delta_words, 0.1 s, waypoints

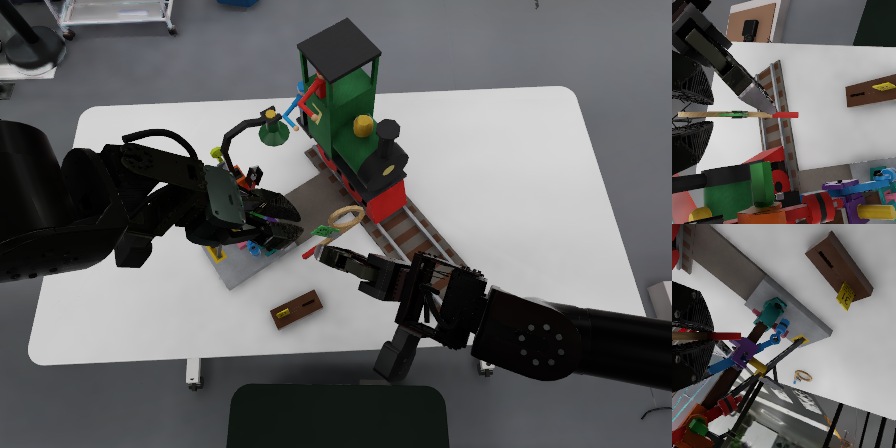R -31 676 238, -71 51 48, -64 -76 -14, 8. L -64 573 241, 64 75 15, -31 7 95, 17. Camera 856, -1 92 39, 100 1 0

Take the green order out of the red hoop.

R left 1 tipaway 0 close 8 L right 6 down 7 away 1 tipaway 0
